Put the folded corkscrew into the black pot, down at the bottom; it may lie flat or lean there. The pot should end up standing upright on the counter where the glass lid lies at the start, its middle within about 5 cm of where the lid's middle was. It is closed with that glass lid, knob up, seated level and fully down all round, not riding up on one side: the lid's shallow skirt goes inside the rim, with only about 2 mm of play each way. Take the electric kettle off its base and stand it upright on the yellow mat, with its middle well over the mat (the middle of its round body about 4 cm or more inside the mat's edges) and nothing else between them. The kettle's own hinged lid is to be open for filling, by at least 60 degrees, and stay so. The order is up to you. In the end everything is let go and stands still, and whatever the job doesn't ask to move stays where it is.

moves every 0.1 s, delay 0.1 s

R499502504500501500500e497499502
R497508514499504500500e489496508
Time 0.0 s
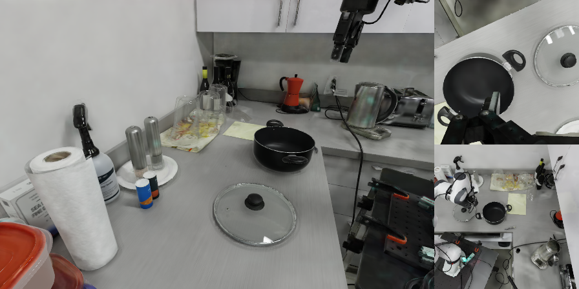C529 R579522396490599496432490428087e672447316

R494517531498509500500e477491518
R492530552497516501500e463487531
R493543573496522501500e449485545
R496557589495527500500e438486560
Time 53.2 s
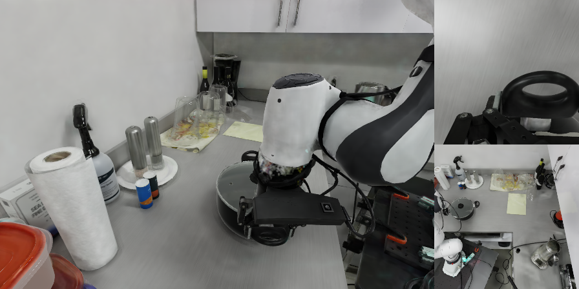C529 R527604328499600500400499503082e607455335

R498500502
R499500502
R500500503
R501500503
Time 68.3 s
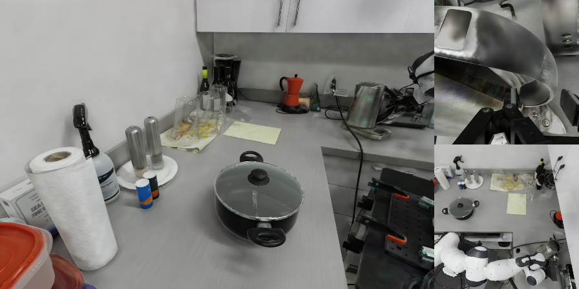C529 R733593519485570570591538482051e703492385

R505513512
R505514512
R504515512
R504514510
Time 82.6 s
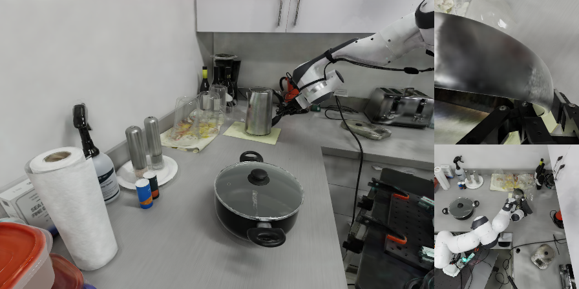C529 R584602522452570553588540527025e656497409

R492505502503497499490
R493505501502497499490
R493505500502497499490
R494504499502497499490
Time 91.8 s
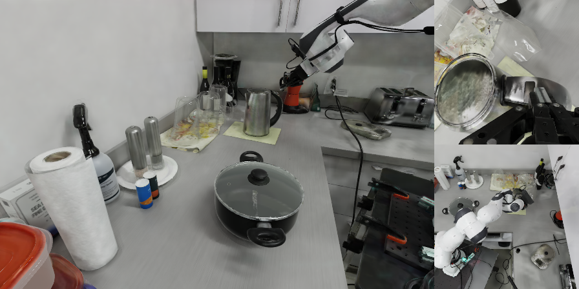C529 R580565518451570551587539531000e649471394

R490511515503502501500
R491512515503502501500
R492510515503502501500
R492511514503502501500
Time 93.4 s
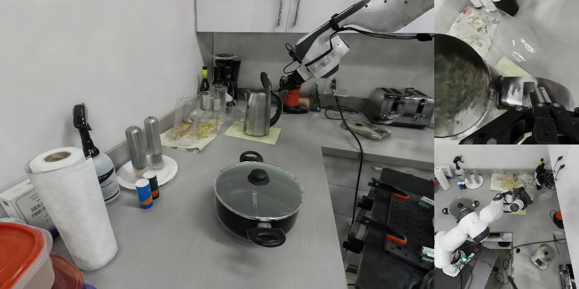C529 R579569519452570552588538530000e648474397

hold
R506488500500500500514
R513474500
R526460495499500500534
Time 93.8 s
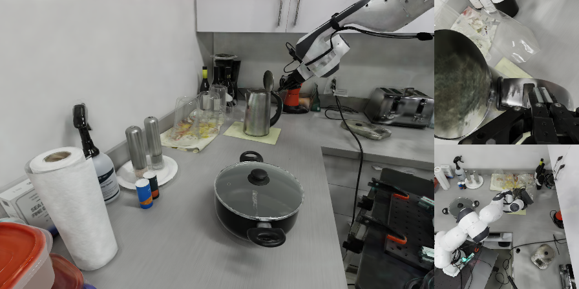C529 R579568520452570553588538530007e649473395

R537451488499500500524
R545450480499500500540
R547452473499500501540
R538462473499500501540
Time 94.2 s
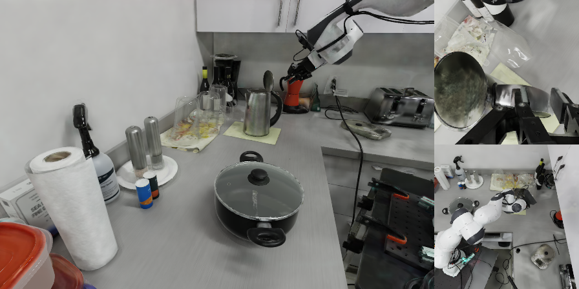C529 R590554519452570553588538530035e652465388

R528472475499499500540
R514484482500499500539
R503493488500499500530
R497498494501499501521
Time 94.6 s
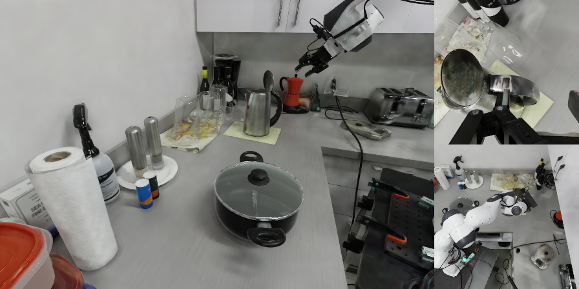C529 R600546513453571552588538528071e655457379

R495499497501499501512
R496499500
R497497501
R497497502
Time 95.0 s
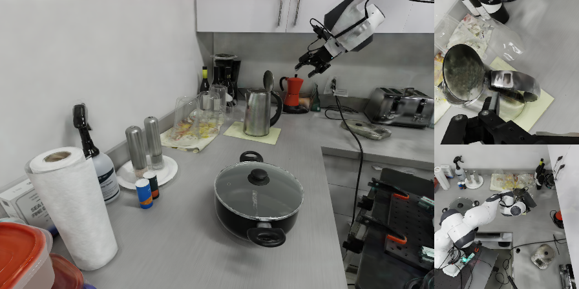C529 R599546512453571552588538529088e655457378

R498497502
R500498502
R500498503
R501499503
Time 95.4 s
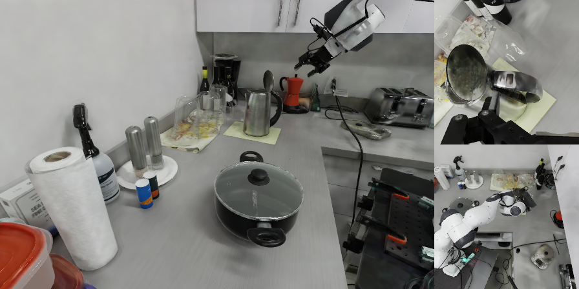C529 R598546512452570552588538529088e655456377

R500499502
R500499502
R500499502
R500499502
R500499502
R500500502
hold
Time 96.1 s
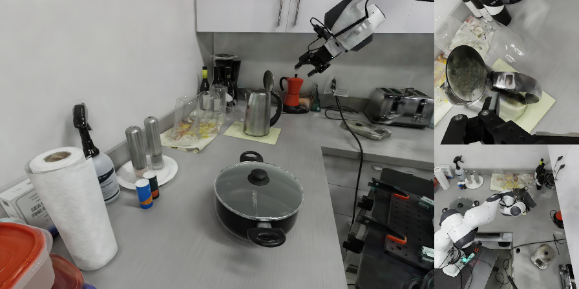C529 R599545512452570552588538529088e655456377

hold
hold
hold
hold
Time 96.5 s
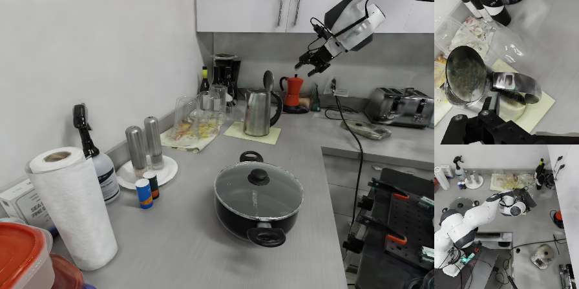C529 R599545512452570552588538529088e655456377

hold
hold
hold
hold
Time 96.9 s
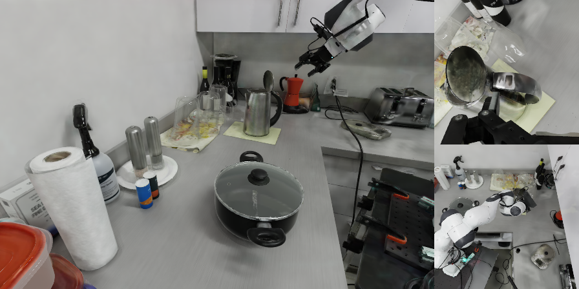C529 R599545512452570553588538529088e655456377

hold
hold
hold
hold
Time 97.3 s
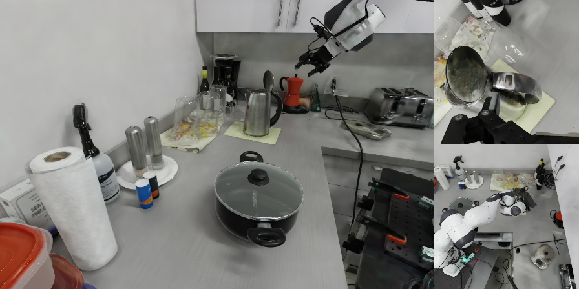C529 R599545512452570553588538529088e655456377

done
